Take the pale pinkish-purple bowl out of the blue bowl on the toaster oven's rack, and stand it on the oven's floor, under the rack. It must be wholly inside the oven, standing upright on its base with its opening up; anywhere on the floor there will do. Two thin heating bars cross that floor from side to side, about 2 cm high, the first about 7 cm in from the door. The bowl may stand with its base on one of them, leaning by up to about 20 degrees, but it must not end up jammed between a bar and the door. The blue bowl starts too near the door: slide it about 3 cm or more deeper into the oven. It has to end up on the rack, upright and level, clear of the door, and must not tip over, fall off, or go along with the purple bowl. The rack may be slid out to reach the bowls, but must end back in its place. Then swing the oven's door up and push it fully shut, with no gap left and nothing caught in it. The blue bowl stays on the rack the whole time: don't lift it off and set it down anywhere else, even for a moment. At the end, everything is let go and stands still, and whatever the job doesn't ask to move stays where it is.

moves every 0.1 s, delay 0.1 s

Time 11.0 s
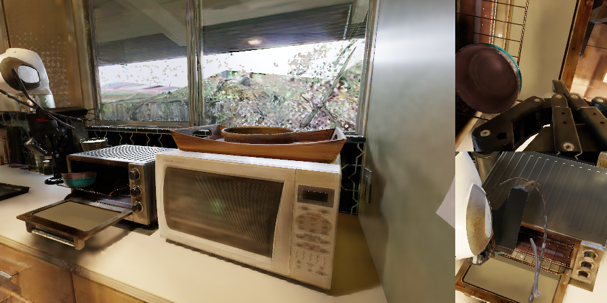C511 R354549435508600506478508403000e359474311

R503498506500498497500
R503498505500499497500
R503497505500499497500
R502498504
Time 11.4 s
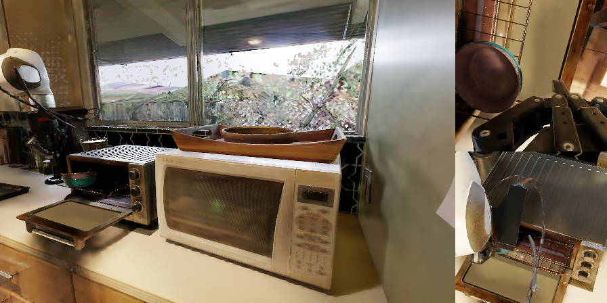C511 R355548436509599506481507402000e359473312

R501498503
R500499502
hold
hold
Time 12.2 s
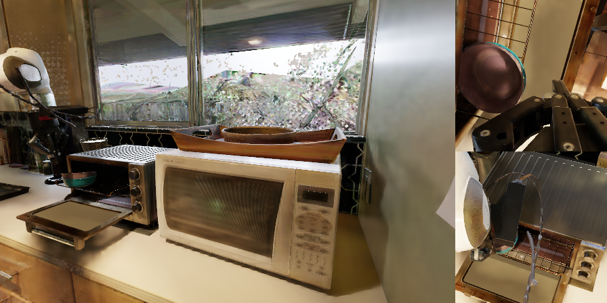C511 R355548437510599505481507402001e360473314

R495521529505502501527
R494524534506502501518
R495519528505501501509
R497519521504500500500
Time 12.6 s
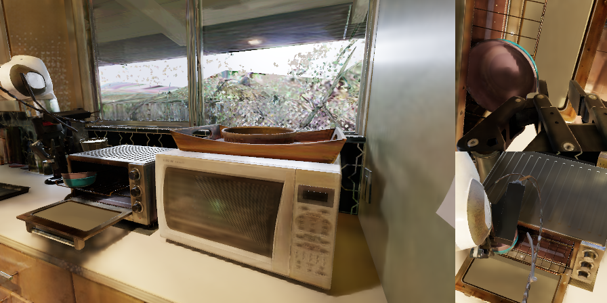C511 R354553442510599507479509403030e360473318

R498516516504500500500
R498515513504500500500
R498512509503500500500
R499512507503500500500
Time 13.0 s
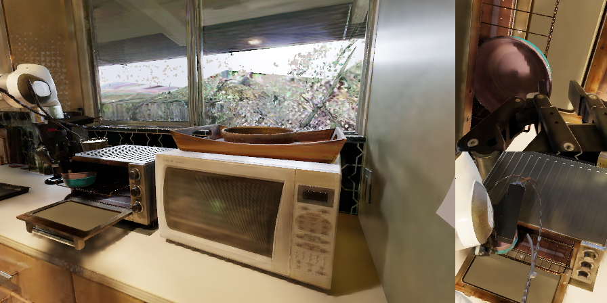C511 R354558446510599508479510403030e360473323

R499512505503500500500
R499512505503500500500
R500513504503500500500
R500514504503499500500
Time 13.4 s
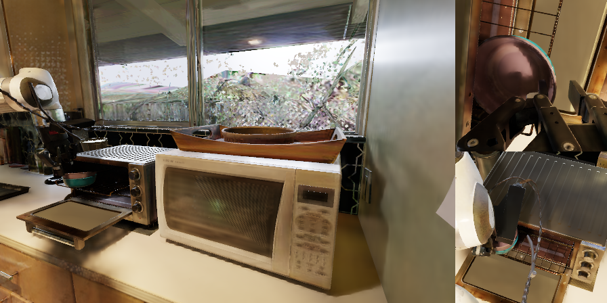C511 R354560447510599508479510403030e360473324

R500513503504499500500
R500510502504500500500
R500507502503500500500
R500504501503500500500
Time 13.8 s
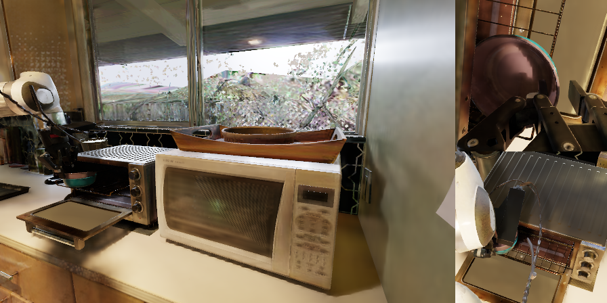C511 R354563447510599508479510403030e360473325

R500504502503500500500
R500503502503500500500
R500504502503500500500
R501503501
R501502499
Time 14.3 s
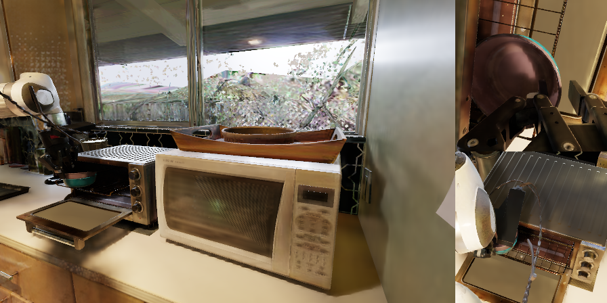C511 R354563448510599509479511403030e360473325

hold
R501499498
R501498498
R501497498
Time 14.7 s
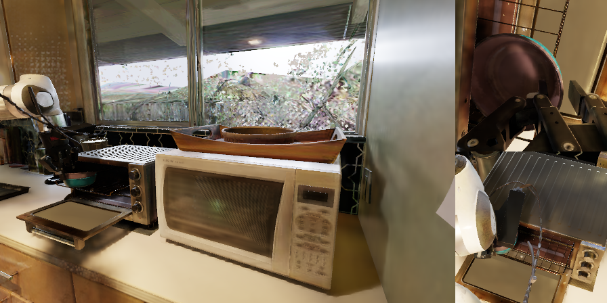C511 R354564448510599510479512403030e360473325

R501498498
R500499499
R500500499
hold
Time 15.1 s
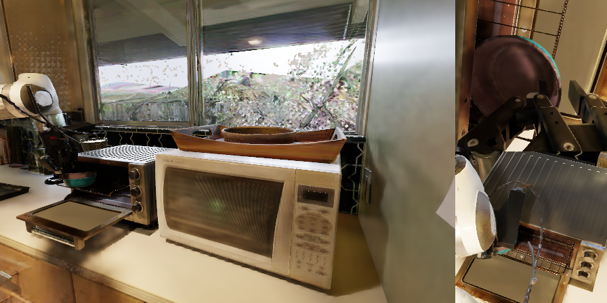C511 R354563448510599511479513403030e360473324

hold
hold
R500500500500500500470
R500500501500500500470
R500500501500500500473
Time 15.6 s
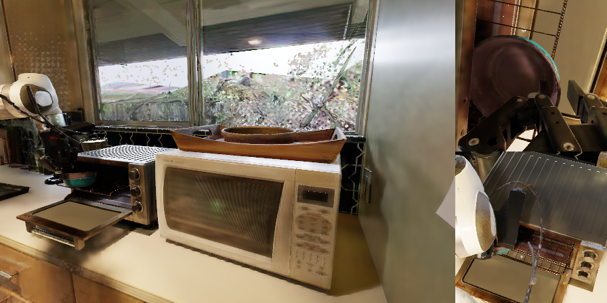C511 R354563448510599511479513403023e360473324

R500500501500500500482
R500500501500500500493
hold
hold
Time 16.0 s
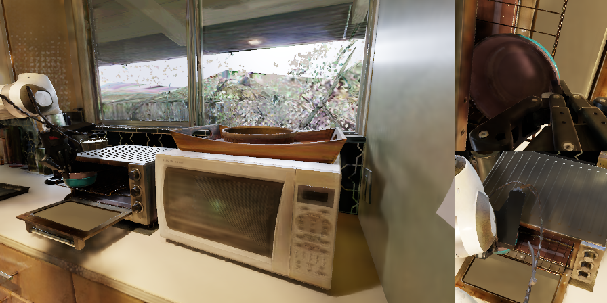C511 R354563448510599511479513403004e360473324

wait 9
R500490500
R499480499
R497473493
R494469484
R491473468
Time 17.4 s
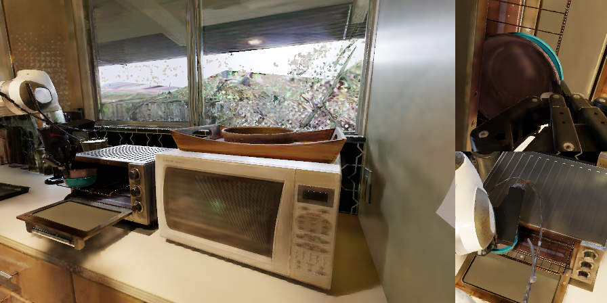C511 R354560449510599512479514403004e360473322

R487477456
R488485460
R493493453502503502496
R499499449506506503496
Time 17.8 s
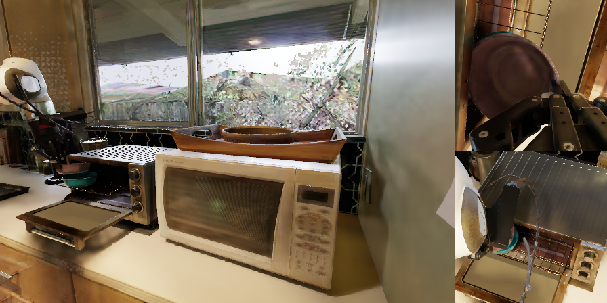C511 R352553442512598513479515403004e359473314

R502502449508507503496
R505504447511508503496
R507507445513508503496
R507508447513508503496
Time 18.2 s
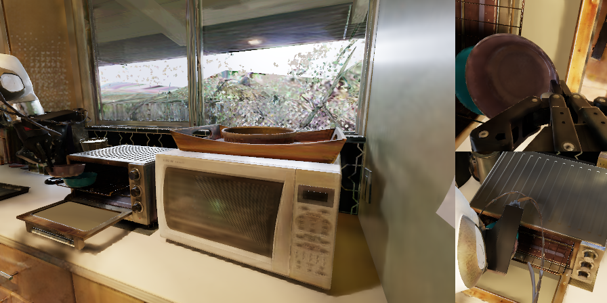C511 R354553430513597518473521406004e359476299

R506519452512507503496
R505530459510506504496
R502529469507504504496
R499536480505502503496
